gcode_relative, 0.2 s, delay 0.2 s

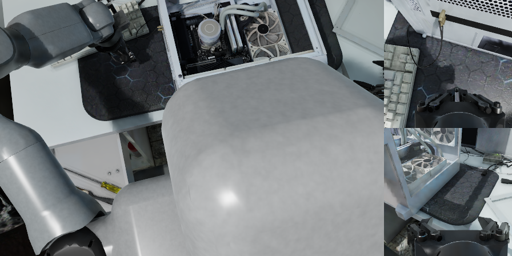R 300 -572 132, 70 40 -59, 50 -87 1, 89. L 535 97 67, 10 -23 -97, -96 -29 -3, 10. Camera 17 29 1056, 25 -6 -97, -23 -97 0

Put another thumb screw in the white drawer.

T2 G91 G1 X-40.7 Y33.8 Z0.0 A1.3 B1.9 C-0.3 S0.0
